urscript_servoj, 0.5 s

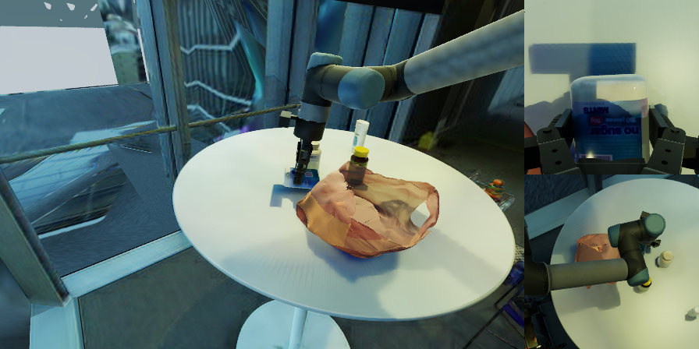R joints -192 -52 78 -114 -80 -57, 727 23 47, 0 18 -98, 70 -70 -12, 57. Camera 307 477 393, 68 -53 -50, -61 -80 2
servoj([-3.3546, -0.9018, 1.3645, -1.9954, -1.3980, -0.9897])
rq_move(85)

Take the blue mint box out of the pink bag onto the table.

servoj([-3.3542, -0.8790, 1.3722, -2.0175, -1.4006, -0.9952])
rq_move(27)
